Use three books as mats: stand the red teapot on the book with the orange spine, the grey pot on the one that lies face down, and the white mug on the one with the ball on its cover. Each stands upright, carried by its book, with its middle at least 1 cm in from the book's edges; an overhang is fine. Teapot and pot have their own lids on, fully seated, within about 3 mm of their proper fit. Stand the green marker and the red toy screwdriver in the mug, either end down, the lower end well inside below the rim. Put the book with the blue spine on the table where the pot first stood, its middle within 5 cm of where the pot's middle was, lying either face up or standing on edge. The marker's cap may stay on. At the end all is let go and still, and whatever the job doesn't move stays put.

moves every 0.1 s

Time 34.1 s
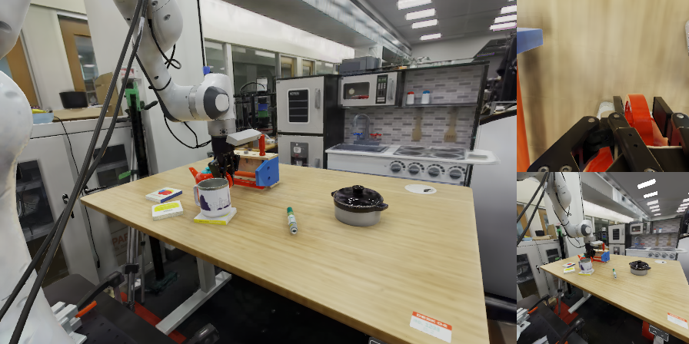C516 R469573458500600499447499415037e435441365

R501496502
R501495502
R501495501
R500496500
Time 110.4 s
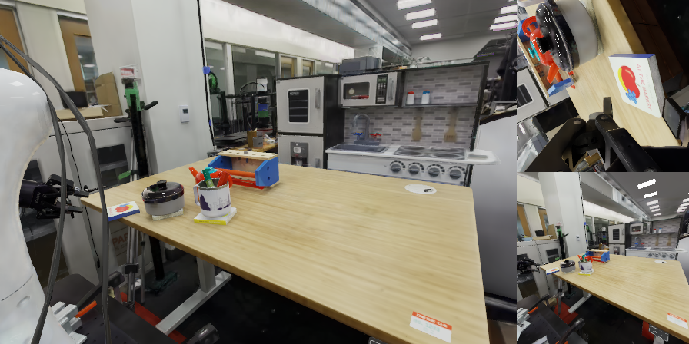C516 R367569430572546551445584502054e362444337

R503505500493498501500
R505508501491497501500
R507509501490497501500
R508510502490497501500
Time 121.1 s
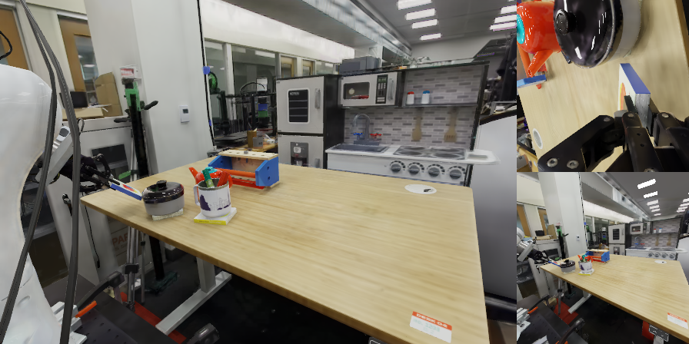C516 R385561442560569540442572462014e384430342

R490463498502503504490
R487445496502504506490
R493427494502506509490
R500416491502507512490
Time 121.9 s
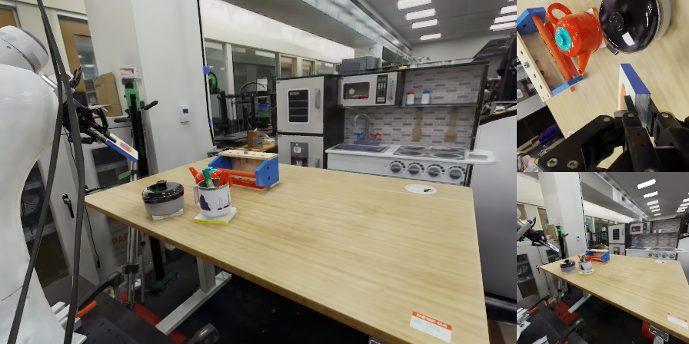C516 R390527445554576536425563478014e407420330

R549477475501508514490
R534489478500505510490
R532493480501504509490
R533495482501504509490
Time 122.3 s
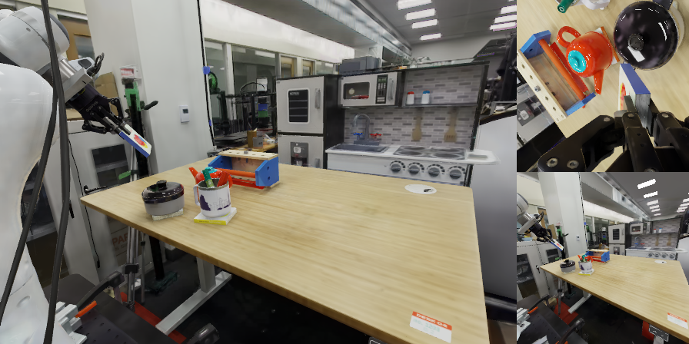C516 R403522441550581531419556484014e419418323

R540496483502505510490
R532496486502503509490
R534495486503502509490
R534493485503503510490
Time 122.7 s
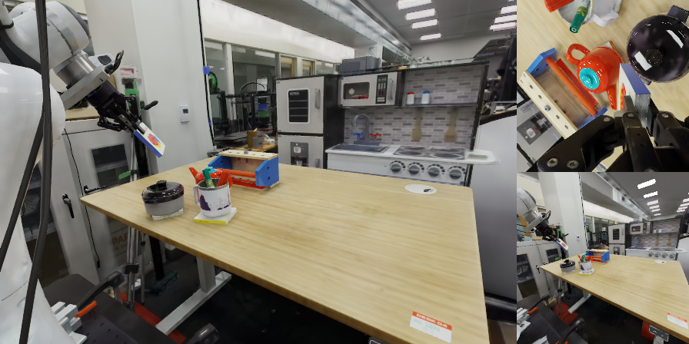C516 R415522438547584528414551491014e426418319

R539493484503503510490
R531493486503502509490
R532494486503502509490
R533494486503503509490
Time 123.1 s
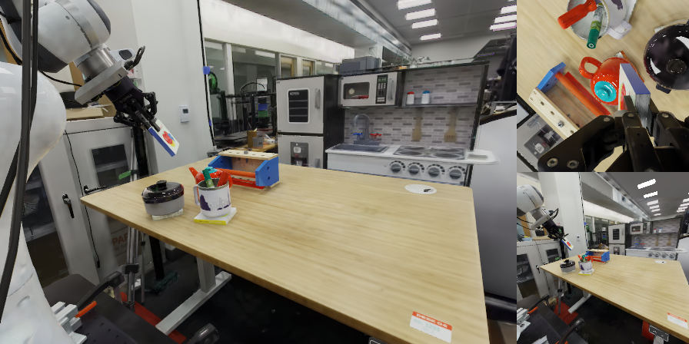C516 R427520436543587525411545497014e432419314

R537494486503504509490
R528495487503502508490
R529495487503502509490
R530495486503503510490
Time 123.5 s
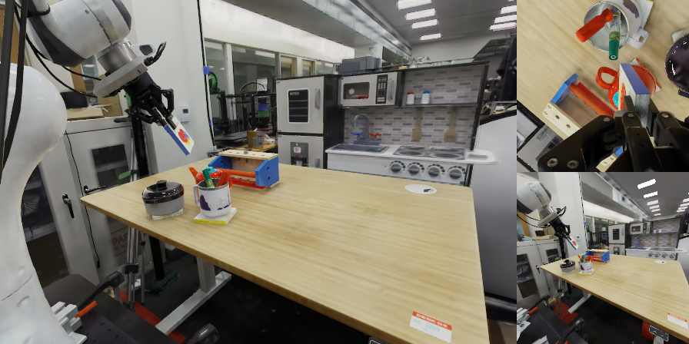C516 R439519434540589523409540503014e437420309

R535495485503504510490
R526496487503503509490
R526497487503504510490
R527498487503504510490
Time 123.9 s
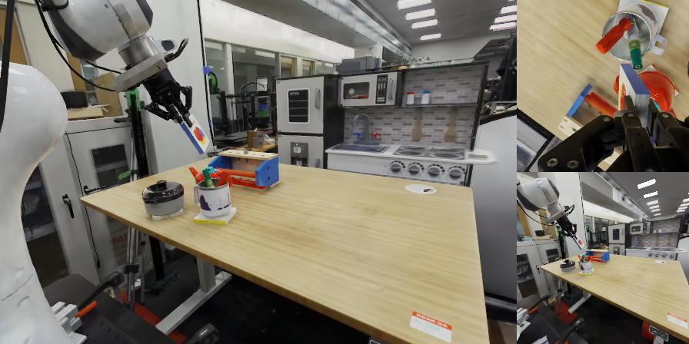C516 R451518431536591521407535509014e440421305

R532499487503505511490
R525498490503503509490
R527497491503504509490
R529497492503505509490
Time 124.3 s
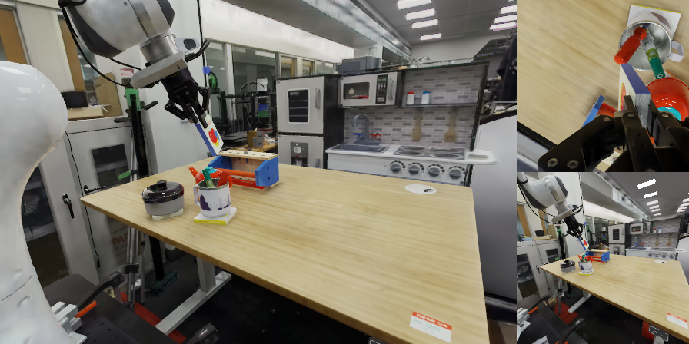C516 R462519428531593519405528516014e443422302

R535498492503506509490
R527498494503504508490
R528500494503505508490
R529502495503506508490
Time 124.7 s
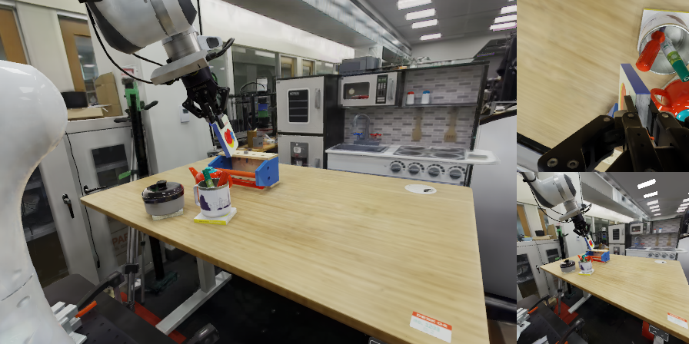C516 R473520425526595517405522523014e444422301

R535503494502507508490
R528502496502505506490
R531505497502505506490
R532507498501505505490
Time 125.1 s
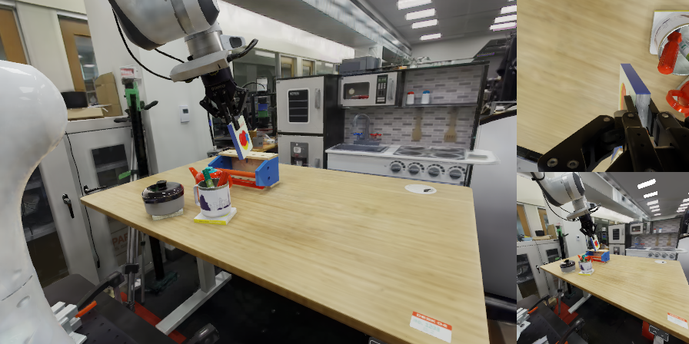C516 R483521422520597516406514530014e446423300

R538510498501506506490
R531509501500505503490
R532511502500505502490e494496524
R533513503499505502490
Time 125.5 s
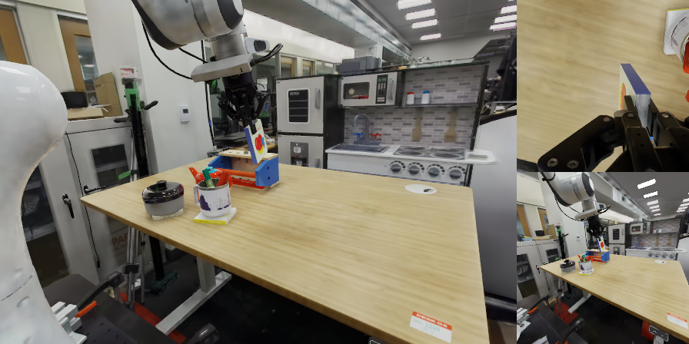C516 R494524420514598515407508536014e447424303

R539516501499505502490
R533512502499504501490
R534513501499504500490
R534514501499505501490
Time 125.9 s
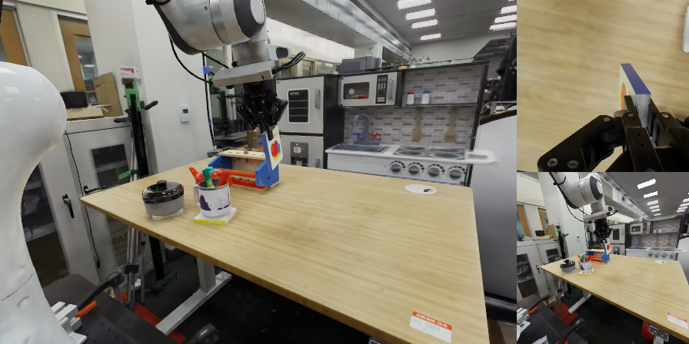C516 R505528418511599513409505541014e448423309

R538518500499505501490
R531514501499504501490
R531514501499503501490
R532515500499504502490
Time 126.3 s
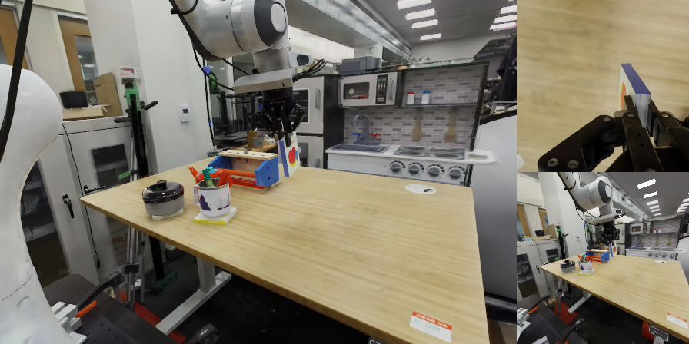C516 R516533417511599511411505546014e451425314

R535519499499504504490
R527518500500502504490
R528523502500502505490
R531527503500502506490
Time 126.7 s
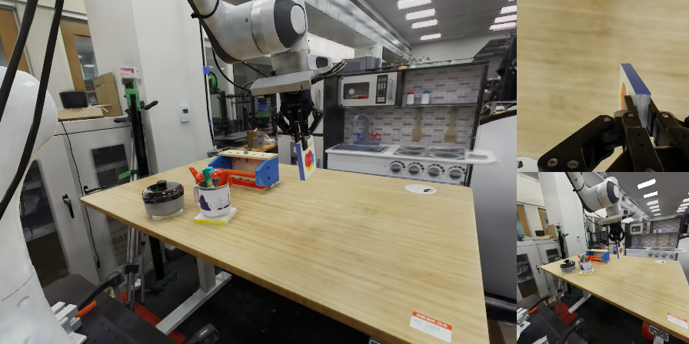C516 R526535414511599509414505551014e456428316

R536531502500503506490
R529528505500503506490
R531530505500503506490
R533530505500504505490
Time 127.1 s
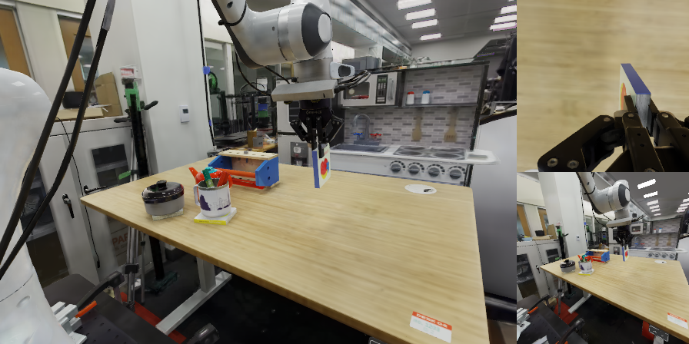C516 R536540411506600508416501554014e466434315

R539531504499505505490
R531527505499504504490
R532529505499504504490
R534531505498504504490
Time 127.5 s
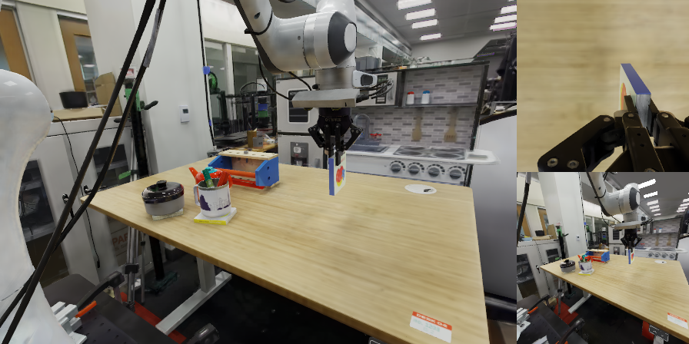C516 R546545410502600507419498558014e474441316

R535532504498504503490
R530529505498503502490
R523531507499502502490
R516531507
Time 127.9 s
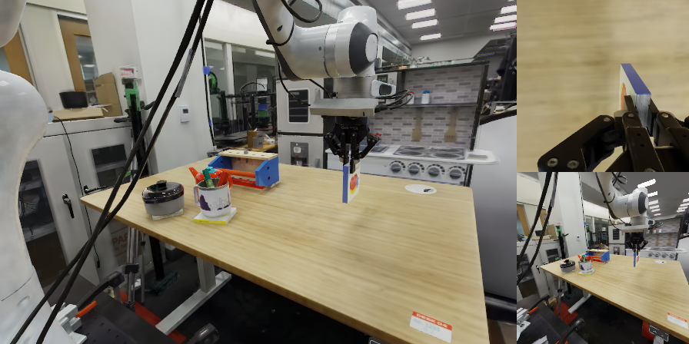C516 R554551409500600506421496561014e479448318

R512530506498501501490
R510528506
R508525506
R506523506
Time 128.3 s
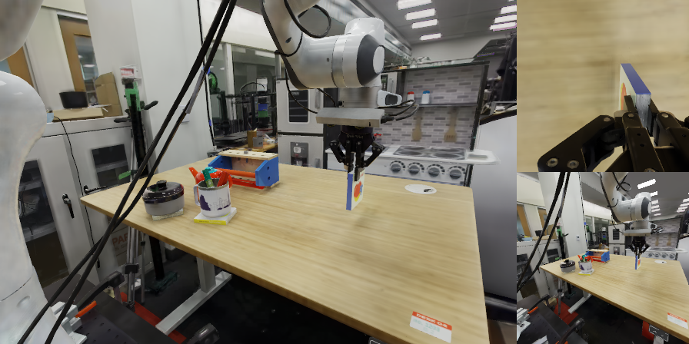C516 R557556409499600506422495562014e482452319

R504522506
R503522506
R502522506
R502521506
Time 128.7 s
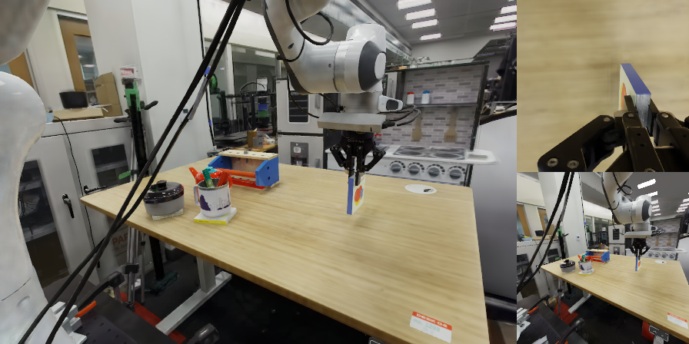C516 R557559408498600505422495562014e483453319

R502518507
R503515507
R503513508
R503513508
